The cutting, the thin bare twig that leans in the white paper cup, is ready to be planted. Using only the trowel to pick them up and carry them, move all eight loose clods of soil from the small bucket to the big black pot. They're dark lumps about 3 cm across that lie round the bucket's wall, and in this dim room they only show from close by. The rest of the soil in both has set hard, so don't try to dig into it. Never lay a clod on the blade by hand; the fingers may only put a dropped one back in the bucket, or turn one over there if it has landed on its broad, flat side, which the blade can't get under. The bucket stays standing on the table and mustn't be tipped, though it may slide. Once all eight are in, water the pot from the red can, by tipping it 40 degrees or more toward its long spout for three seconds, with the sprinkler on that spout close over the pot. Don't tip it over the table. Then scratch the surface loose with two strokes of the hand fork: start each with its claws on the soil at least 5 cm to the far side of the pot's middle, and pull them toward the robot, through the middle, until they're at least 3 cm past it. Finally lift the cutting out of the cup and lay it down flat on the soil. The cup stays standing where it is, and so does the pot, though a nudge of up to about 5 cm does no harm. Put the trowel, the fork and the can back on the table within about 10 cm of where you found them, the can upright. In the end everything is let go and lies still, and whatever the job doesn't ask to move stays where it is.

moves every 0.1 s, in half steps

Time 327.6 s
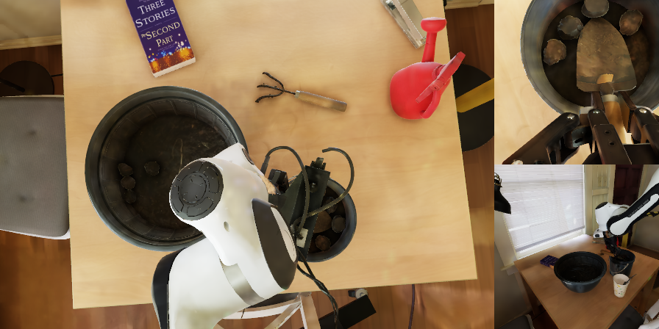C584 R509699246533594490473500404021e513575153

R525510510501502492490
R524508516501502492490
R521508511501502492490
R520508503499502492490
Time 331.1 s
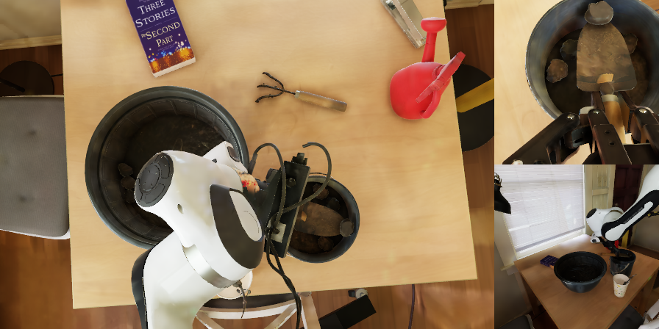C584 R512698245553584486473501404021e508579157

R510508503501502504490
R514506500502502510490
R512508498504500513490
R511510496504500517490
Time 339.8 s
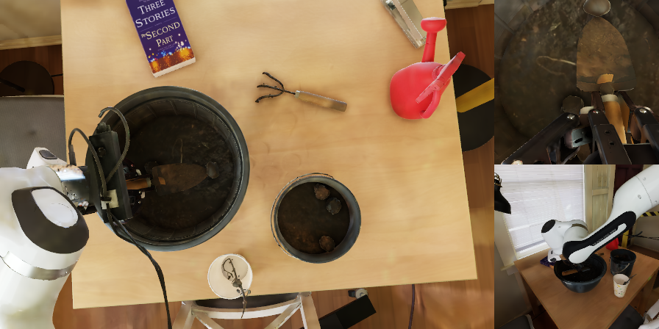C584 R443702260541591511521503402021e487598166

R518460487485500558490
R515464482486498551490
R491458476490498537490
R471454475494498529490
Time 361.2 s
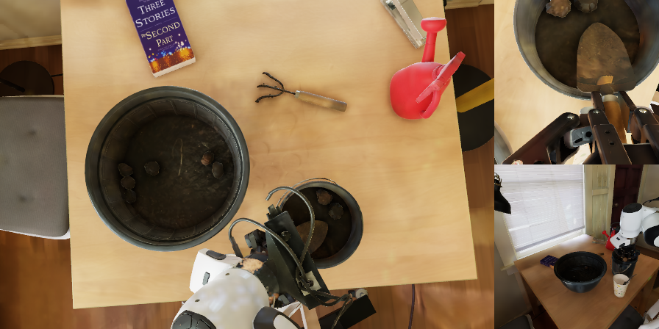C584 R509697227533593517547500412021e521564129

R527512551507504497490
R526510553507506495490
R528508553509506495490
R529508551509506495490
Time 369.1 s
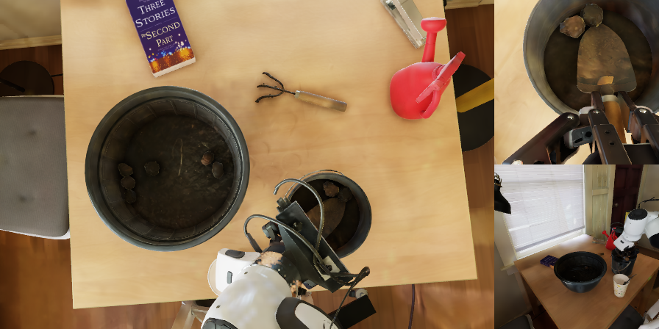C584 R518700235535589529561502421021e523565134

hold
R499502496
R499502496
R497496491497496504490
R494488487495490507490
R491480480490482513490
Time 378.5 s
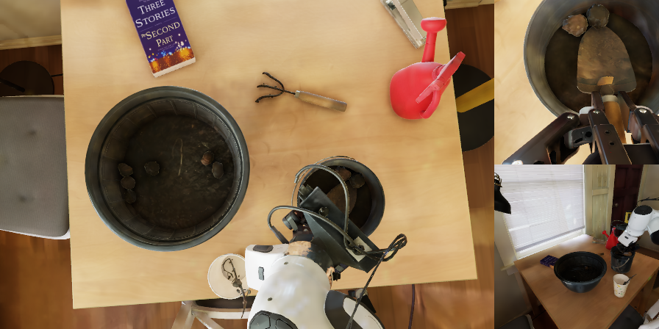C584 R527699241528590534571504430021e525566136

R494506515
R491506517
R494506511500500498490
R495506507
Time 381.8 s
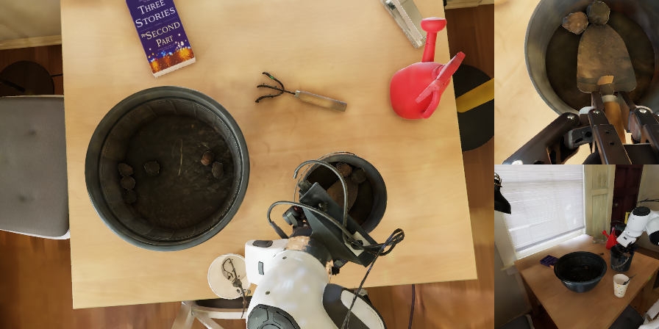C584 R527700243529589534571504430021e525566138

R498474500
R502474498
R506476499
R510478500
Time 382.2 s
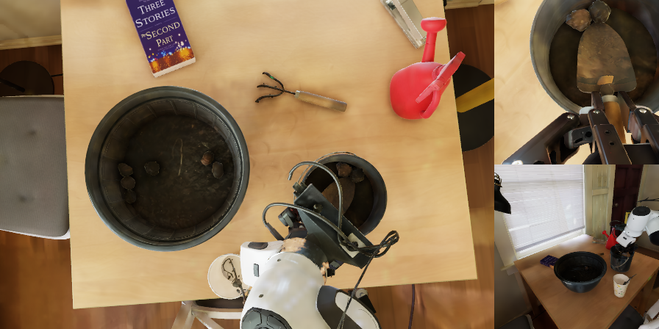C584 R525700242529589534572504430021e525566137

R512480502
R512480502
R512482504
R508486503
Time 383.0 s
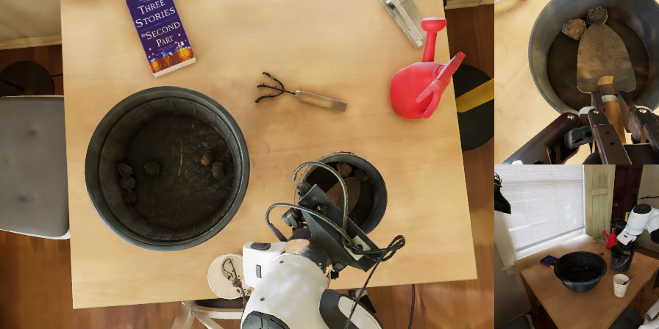C584 R527697243531588535571503429021e525565134

R498504502
R498504502
R498504502
R498504502
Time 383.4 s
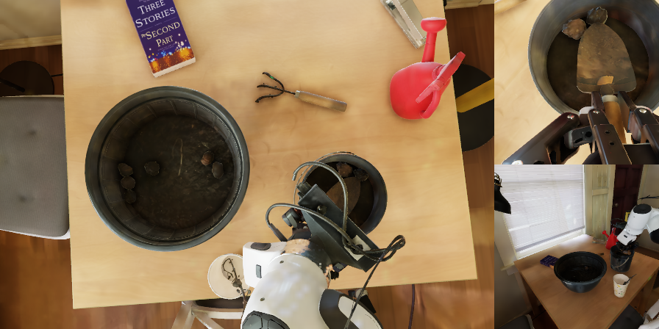C584 R527697242531588535571503429021e525565134

R498504502
R498504502
R498504502
R500504502
R500504502
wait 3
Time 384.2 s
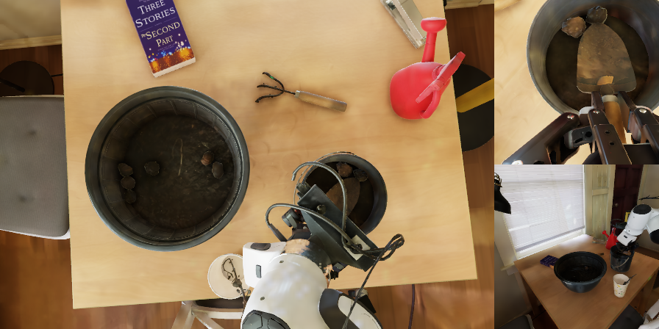C584 R527697242531589535571503430021e525565135

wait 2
R499498504
R494496501
R488494496498500502490
R488494496495498505490
R488494496493498505490
R498496500493500507490
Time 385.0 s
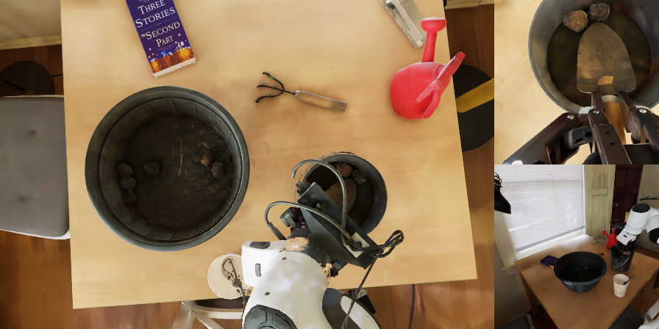C584 R526698242528590532571503430021e525565135

R503498505493500507490
R503498507495500503490
R503498507
R501498504
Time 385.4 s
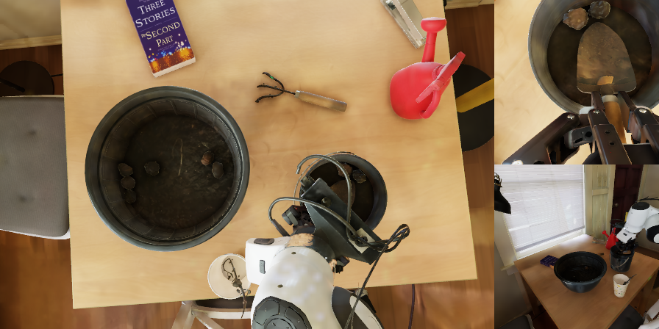C584 R526697242526592530571503430021e525565135

hold
hold
R502504502
R504508501498500500490
R506512503
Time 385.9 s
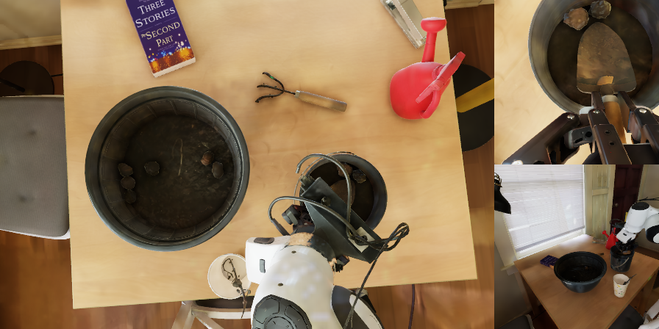C584 R526698242526592530571503430021e525566135

R508512503
R511512508
R512512512
R512510516502500498490
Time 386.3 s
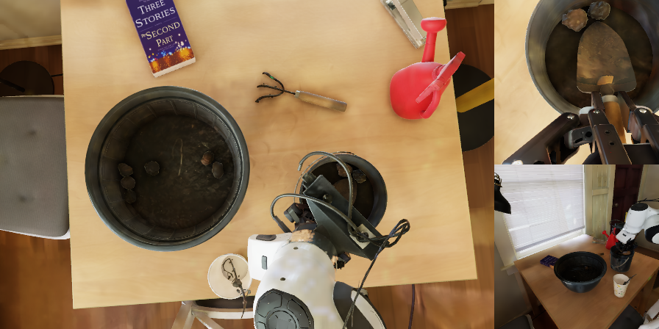C584 R527699243526592529571502429021e525566137

R511508520
R507506519504498499490
R505504521
R512504514507498497490
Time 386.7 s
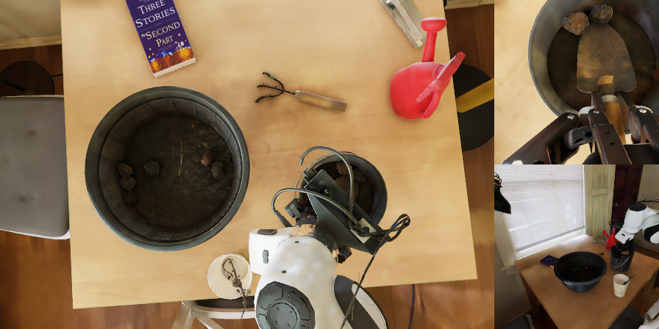C584 R527699245527592529571502429021e525567139

R517506507507498497490
R522506503507500497490
R526506500507502497490
R524506500507502497490
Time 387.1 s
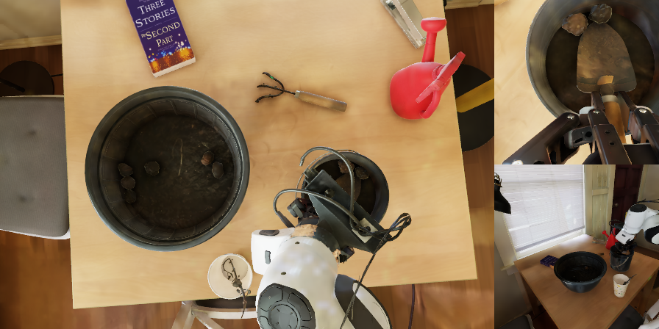C584 R529700245528591530572501430021e525567139

R520504501509502497490
R512504504509502497490
R505504507509502497490
R501502506507502497490
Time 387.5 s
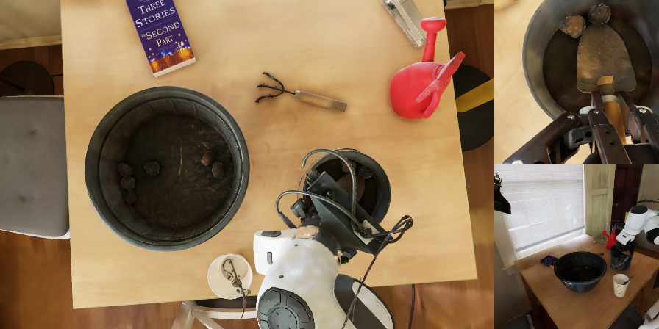C584 R530700246530590532572501430021e525567140

R499502506506502499490
R501500506
R501500506
R501500506
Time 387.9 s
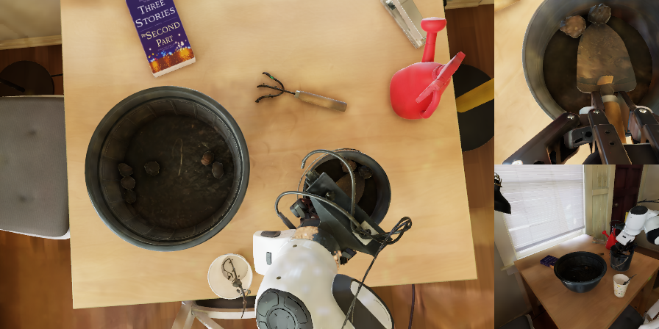C584 R530700246530590532571501430021e525567140

R501500506
R501500506
R501498506
R501498504
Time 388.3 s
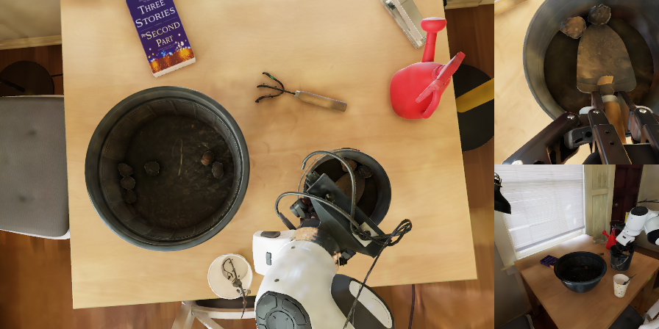C584 R530701246530589534571503430021e525567140

hold
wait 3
R498494500
R498490498
R497488495503500496490
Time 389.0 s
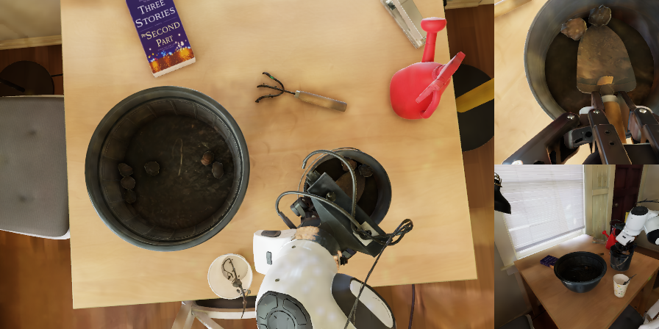C584 R531700247530589534571503430021e525567140

R497486491507500493490
R496486487510500489490
R494484485512500488490
R493484483512500488490
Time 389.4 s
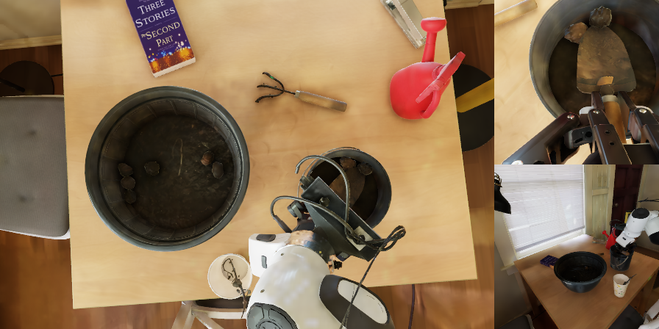C584 R530700247533586540572504431021e525567140

R495482479512502486490
R499484480510504487490
R505484479508504487490
R511488481501504492490
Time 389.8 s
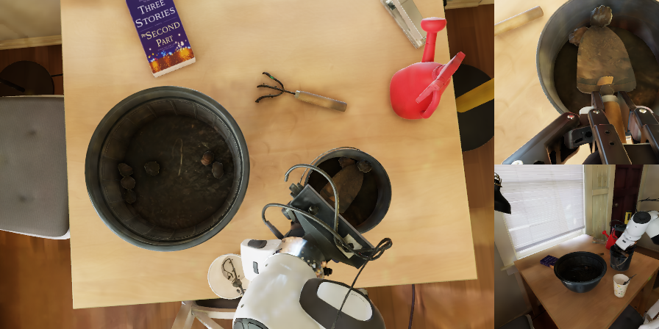C584 R528699247537582544573505431021e524567140

R516490486496504497490
R518494489494504501490
R519496493491504503490
R517498495489502506490
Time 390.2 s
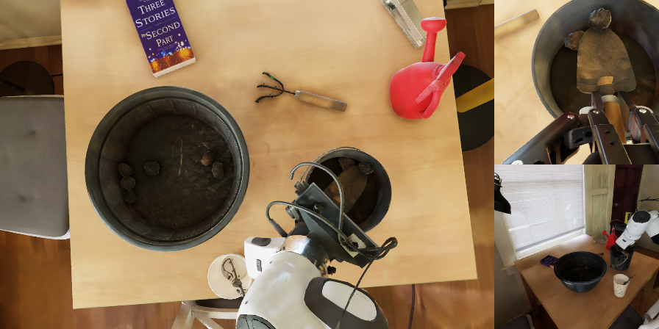C584 R530699248537583543571504430021e524567140

R514502498489500508490
R514506500489500508490
R512508500489498508490
R509510497491498507490
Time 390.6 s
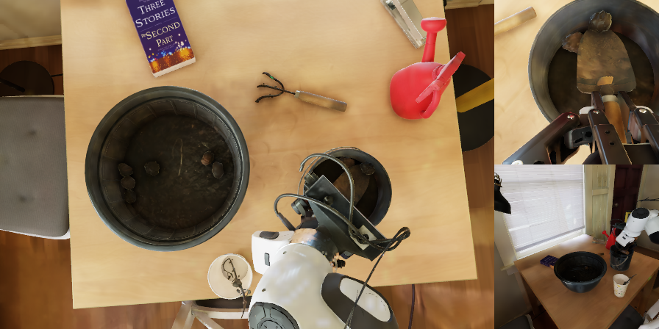C584 R532699249534585539571504430021e525567140

R507508497491498503490
R507506495494500501490
R505506495
R505504495
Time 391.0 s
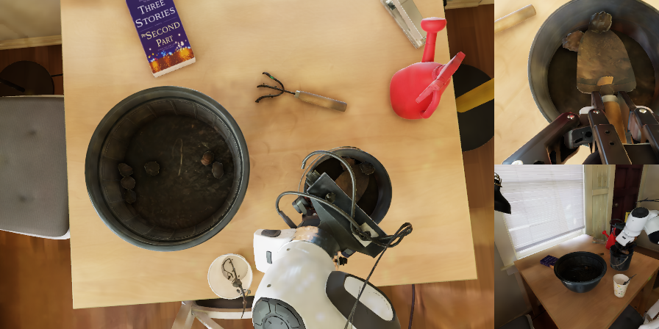C584 R532699249533586539571504430021e525568141

R505504493
R505504495
R503502494
R501502494
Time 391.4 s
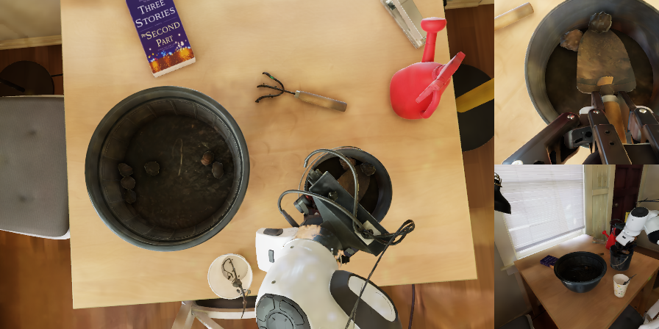C584 R533700249533587537571503430021e525568141

R501500496
R501500496
R499500496
R499500496
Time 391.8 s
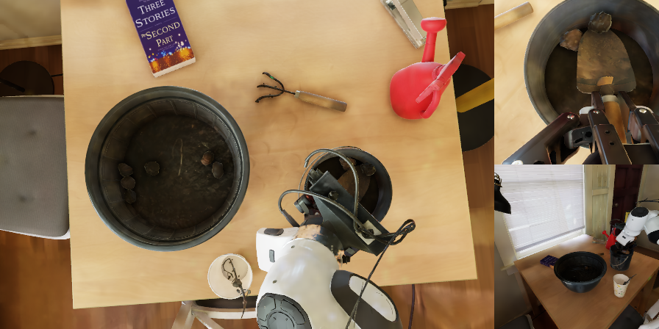C584 R533700248533587537571503430021e525568141

R499500496
R499500496
hold
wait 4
R497498495505500497490
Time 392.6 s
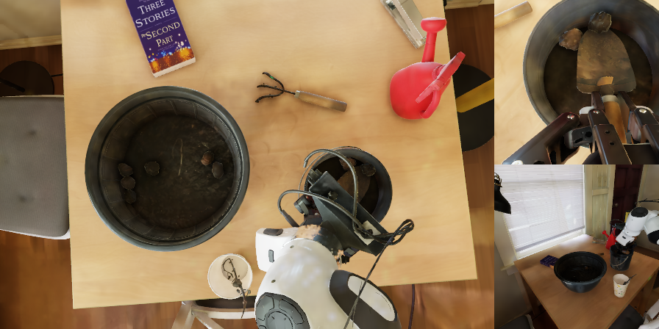C584 R533700248533587537571502430021e525568141

R493496491509500493490
R491494491514500488490
R492492489519500485490
R492488489521500483490
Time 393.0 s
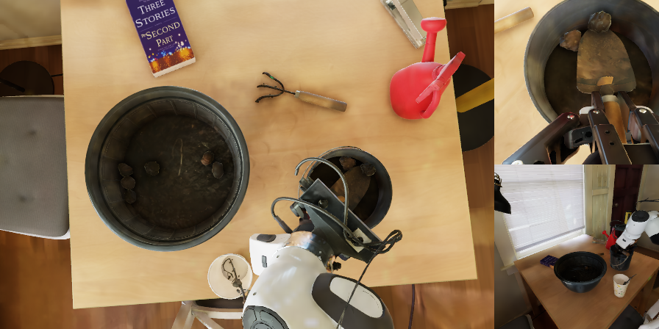C584 R532700248538583542572502430021e525568141

R493486491521500483490
R494484489523502483490
R494482489523502481490
R490482486523500481490
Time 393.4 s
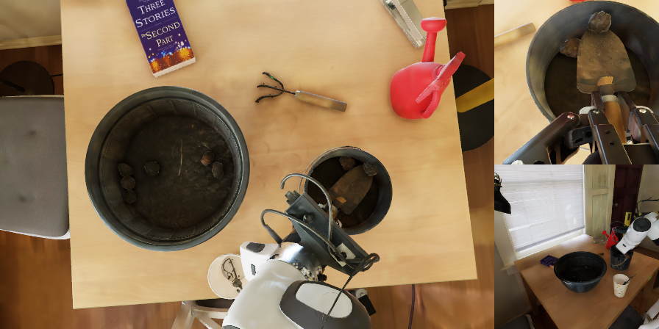C584 R531700247546574549571502430021e523568141

R488482484523500481490
R485480481521498483490
R483480479521498485490
R485464481518498489490
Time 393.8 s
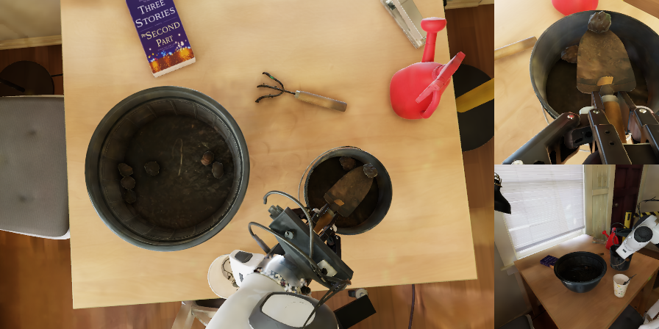C584 R529698245553565555571501430021e521567139

R489450482518498491490
R492444487515498492490
R496446489513498494490
R498460490509498495490
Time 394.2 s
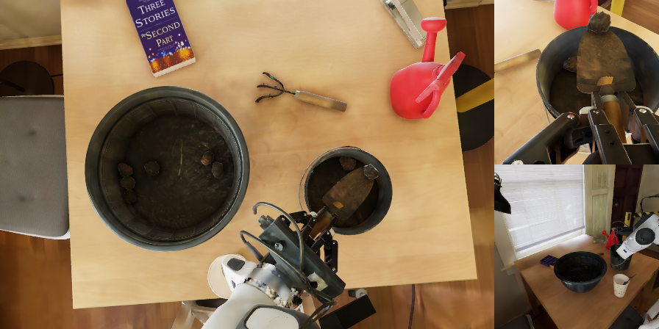C584 R528692244555560558571502430021e521566136

R498474490507498497490
R500486490
R499490492
R499492494
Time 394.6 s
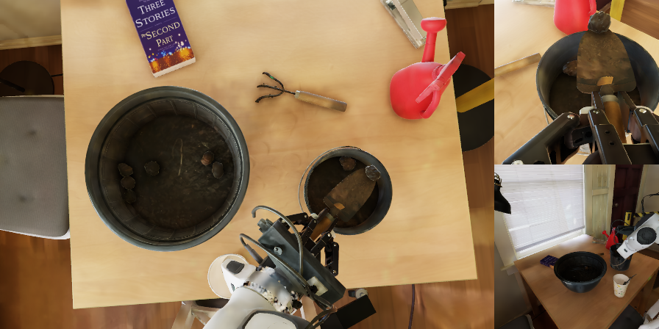C584 R528691244556559558571502430021e521565134

R497492493
R497492495
R499492496
R500494498
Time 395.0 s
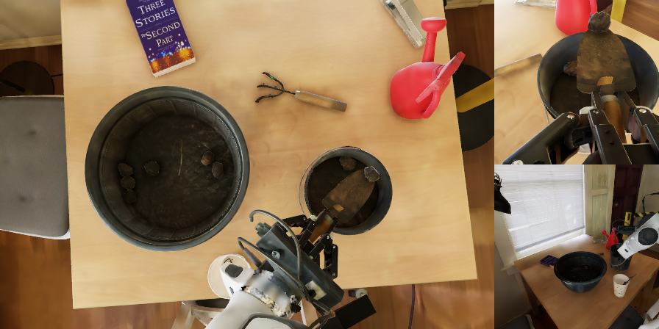C584 R528690243556558559572502430021e521565133

hold
hold
hold
R502504502
R502504502
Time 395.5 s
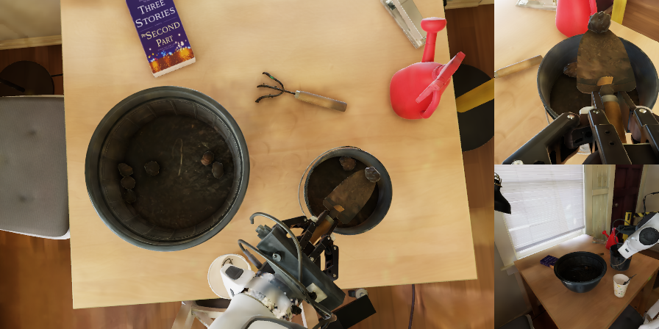C584 R528689243556558560572503431021e522565132

hold
hold
R500504502
R498504502
R498504502
R498504502
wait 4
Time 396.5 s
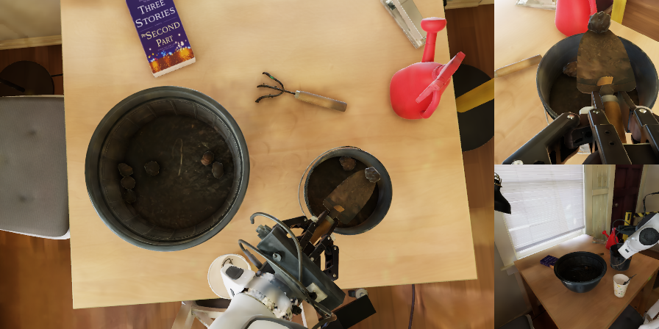C584 R528690243556558560572503431021e521565132

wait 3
R499498504
R487498506
R472498508
R435498514500498500490
R404500518500498500490
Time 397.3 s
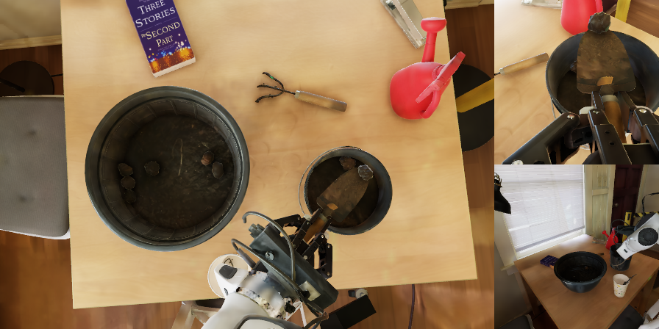C584 R523689244554558561573504432021e520565133

R375502521500498500490
R361504525498496498490
R356506527
R358506529496498497490
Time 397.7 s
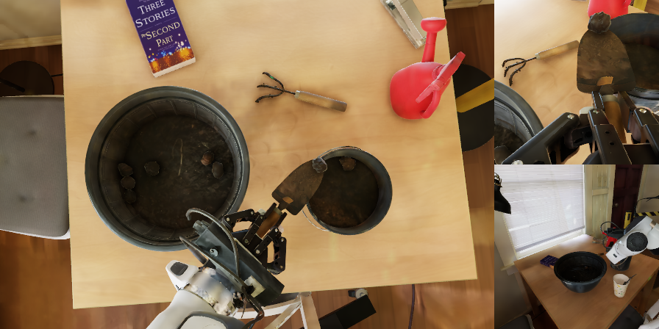C584 R503689247552557563575506434021e514567137

R360506529494498497490
R360506531495498495490
R360508531495498495490
R358508531495498495490
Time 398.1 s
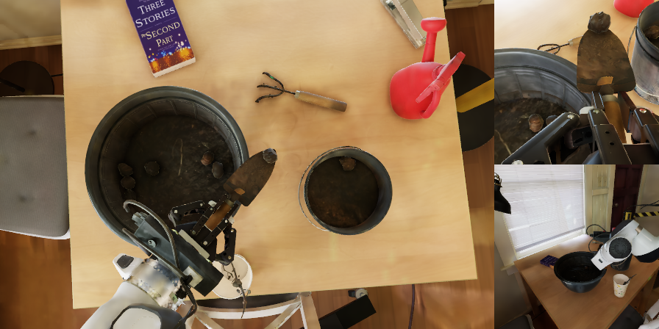C584 R481688251550557565576506436021e507571143

R356510529494498497490
R358510529492498497490
R366514528490498497490
R374518527490498498490
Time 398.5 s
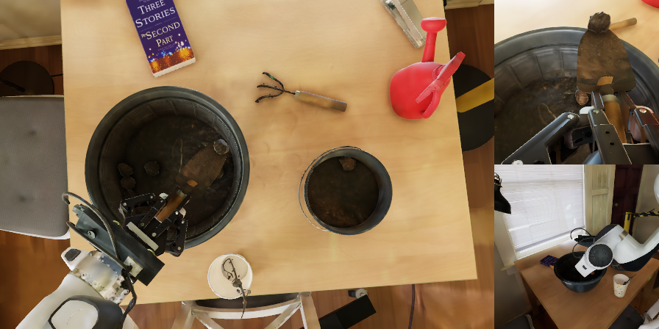C584 R460689255548557566578506438021e498577149

R397530525486500502490
R418540522481500507490
R445550518474502510490
R463558515469500516490
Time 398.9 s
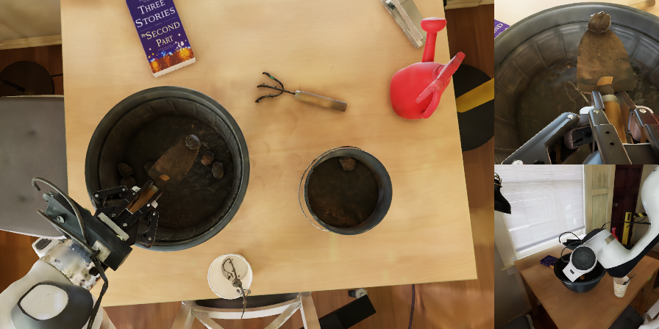C584 R448693257546563563578505438021e493583154

R479564515466500521490
R490568515464498525490
R498546514459498530490
R498524512457498532490
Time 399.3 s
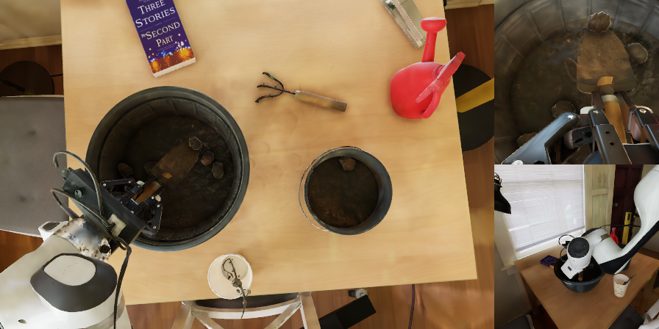C584 R448702259539577551577503436021e496585159

R498494514454496537490
R498474516451496543490
R498464514453496541490
R500460510460494538490
